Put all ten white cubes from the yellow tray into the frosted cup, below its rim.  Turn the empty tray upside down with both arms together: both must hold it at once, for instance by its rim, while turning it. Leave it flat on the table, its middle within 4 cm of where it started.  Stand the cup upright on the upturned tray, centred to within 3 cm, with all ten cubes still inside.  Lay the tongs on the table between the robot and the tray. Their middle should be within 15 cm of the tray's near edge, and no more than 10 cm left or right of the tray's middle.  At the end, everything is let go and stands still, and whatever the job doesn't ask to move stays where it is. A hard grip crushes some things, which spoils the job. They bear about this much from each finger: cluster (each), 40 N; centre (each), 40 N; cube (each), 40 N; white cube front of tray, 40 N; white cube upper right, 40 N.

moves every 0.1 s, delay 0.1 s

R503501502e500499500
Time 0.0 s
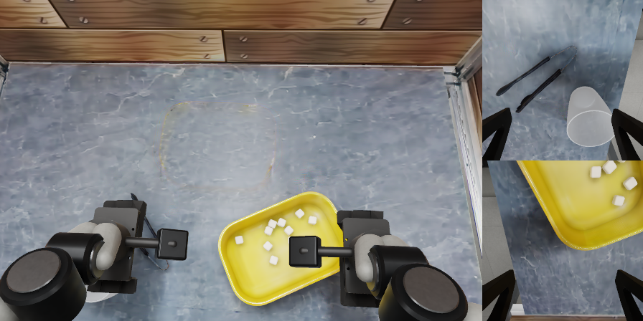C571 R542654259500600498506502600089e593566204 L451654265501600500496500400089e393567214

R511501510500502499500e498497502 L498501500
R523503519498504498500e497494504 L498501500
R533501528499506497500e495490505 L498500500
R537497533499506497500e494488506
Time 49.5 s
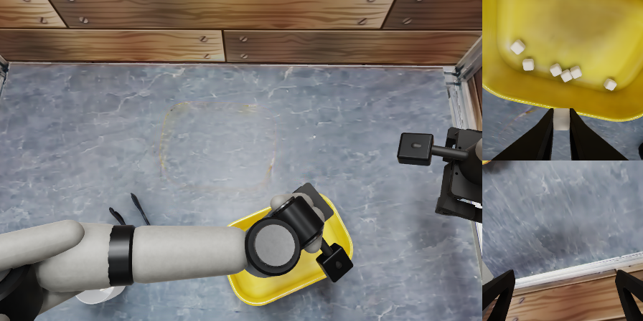C571 R581644288500600499532501595089e588555208 L515665278493599510421500439014e436587248

L440510514505503503500e462485485
L433509511505503504500e459482480
L427507506505503503500e457479475
L424505500504502502500e457475469
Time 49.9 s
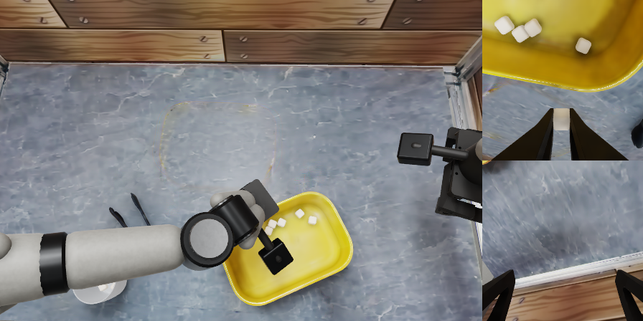C571 R581644288500600499532501595089e588555208 L492669283490598516418501442014e421581242

L422502494503502501500e458473463
L424497487e461471458
L428494480501501499500e465470454
L434491474501500498500e471469450
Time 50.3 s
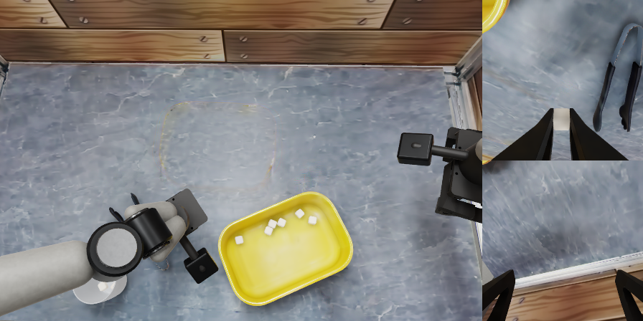C571 R581644288500600499532501595089e588555208 L463671279491598519416503445014e405571228

L441488470501499497500e477470449
L451486467500498496500e482472448
L459485467501498495500e488474449
L468485467501497494500e493477451
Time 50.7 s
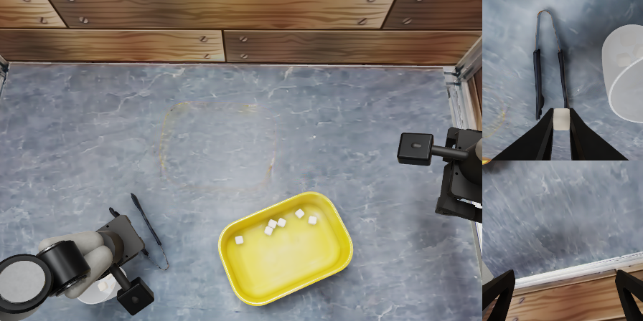C571 R581644288500600499532501595089e588555208 L439666265497598518418508444014e395559207

L475485469501497494500e497480455
L482485475501497495500e500483461
L487488479501498495500e502487469
L493491485501499496500e503491477
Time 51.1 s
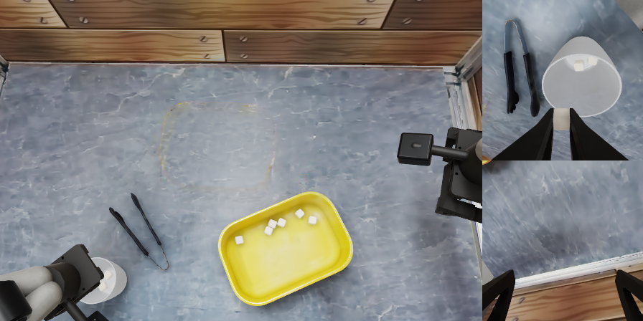C571 R581644288500600499532501595089e588555208 L430662254504598518421514440014e393552192

L496494491e502494486
L500496498e501498494
L501498501
L502499501
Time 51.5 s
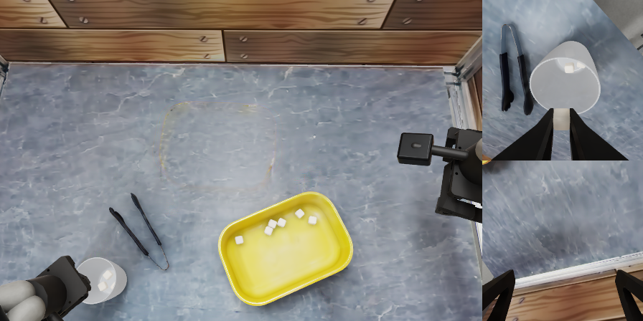C571 R581644288500600499532501595089e588555208 L429661252505598518422515439014e393550187

L501498502
L501498502
L501499501
hold
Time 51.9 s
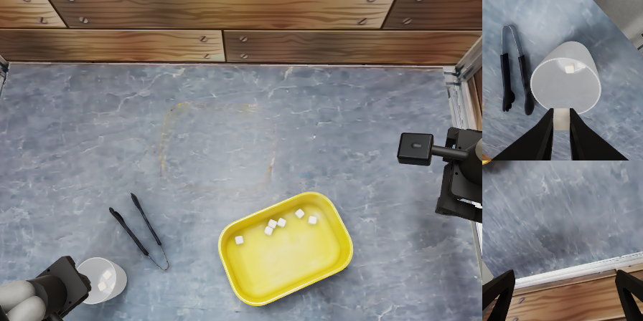C571 R581644288500600499532501595089e588555208 L429660252506598518422516440014e393550187

hold
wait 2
L500512502
L500525504
L501535505
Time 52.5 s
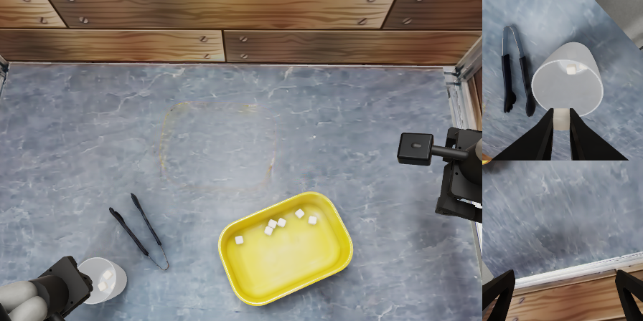C571 R581644288500600499532501595089e588555208 L429664253506598519422516440014e393552191

L503537505
L504534504
L504529505
L503518504
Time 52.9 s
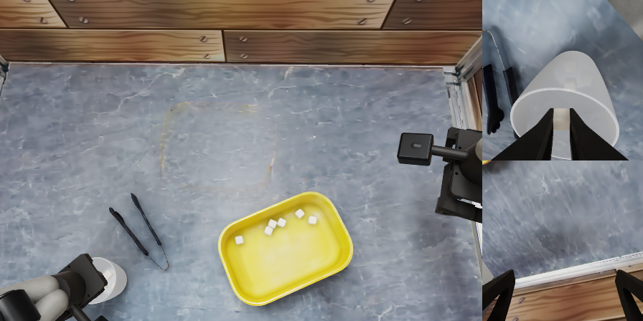C571 R581644288500600499532501595089e588555208 L430677254506598518422516440014e392559200

L502509503
L500502502501500500514
L500501502501500500508
hold
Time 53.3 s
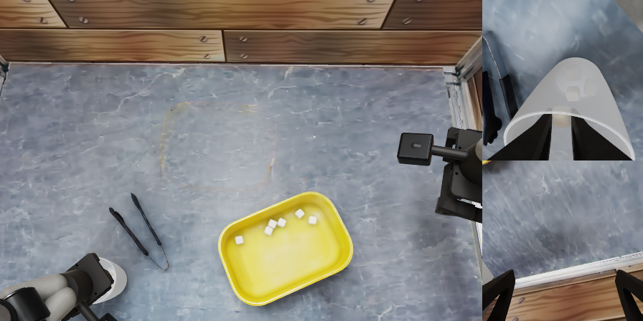C571 R581644288500600499532501595089e588555208 L430679255507598518422517440023e392561202

hold
hold
hold
L499490498
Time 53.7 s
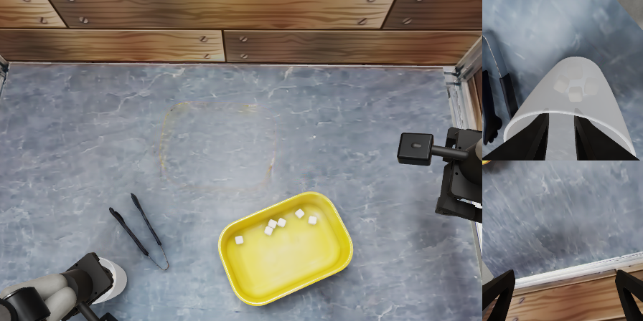C571 R581644288500600499532501595089e588555208 L430679255507598519422517440022e392560201

L498479495
L505461496499495499500
L510453494498491499500
L523464500499492498500
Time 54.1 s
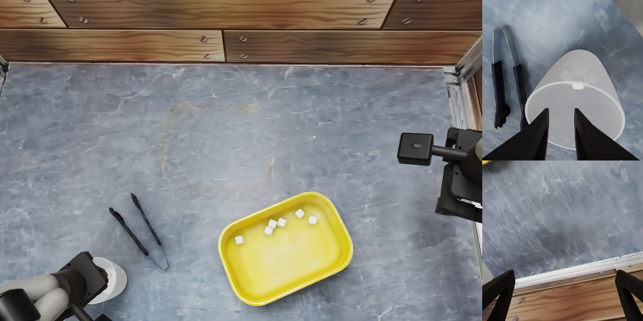C571 R581644288500600499532501595089e588555208 L432669254507598519424517437022e392556197

L528481505499493499500
L532491505498494498500
L537496507498495497504
L536500510498494498500
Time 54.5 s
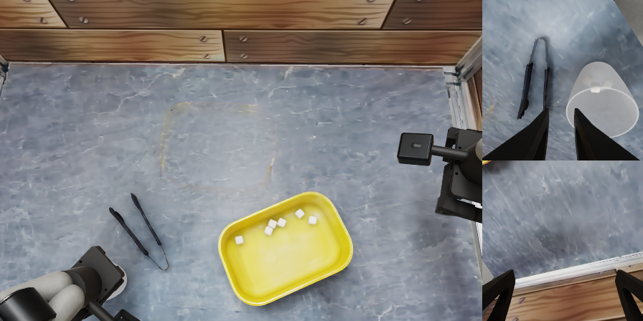C571 R581644288500600499532501595089e588555208 L444661257507598519433519428023e393556198

L538504508498495498500
L539505507498495498500
L539505508497495498500e510514537
L539504508497495497500e513514537
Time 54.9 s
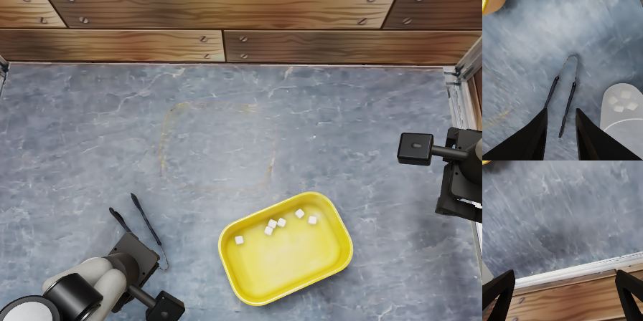C571 R581644288500600499532501595089e588555208 L459663260508598517440519422025e395562210

L537503510499496498505
L537504511499495498505
L538505510498495497500
L538507507497495498500
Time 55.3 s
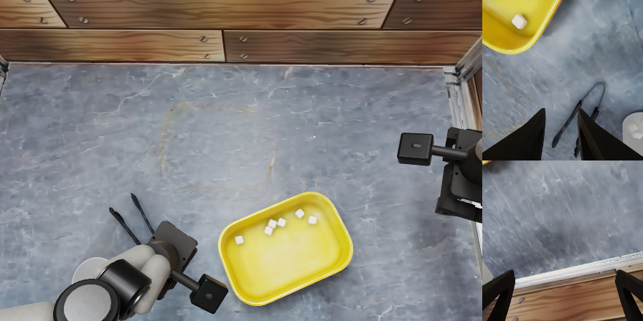C571 R581644288500600499532501595089e588555208 L473664265510598518447520418028e401570223

L537507506497495498500
L538506506497495498500
L537506507497494498500
L538506507497495497500
